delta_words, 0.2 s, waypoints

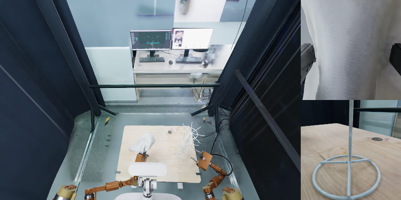R 401 1360 527, -81 1 59, 59 0 81, 84. L -69 1158 514, 28 -35 90, 24 93 28, 58. Camera 1450, -1 73 68, 100 2 0

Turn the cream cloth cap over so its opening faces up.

R right 0 L right 0 tipnear 11 cw 8 tipright 21 close 40
